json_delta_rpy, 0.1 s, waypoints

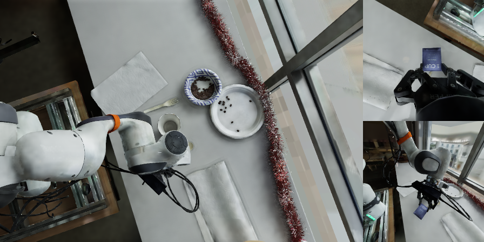R 320 -165 84, -32 -12 -94, -46 89 4, 63. Camera 439 -155 1255, 3 10 -99, 94 -34 0

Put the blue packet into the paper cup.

{"arm": {"position": {"x": 10.2, "y": 28.2, "z": 70.0}, "rotation": {"roll": 15.0, "pitch": -16.7, "yaw": 6.7}, "grip": 0.60}}
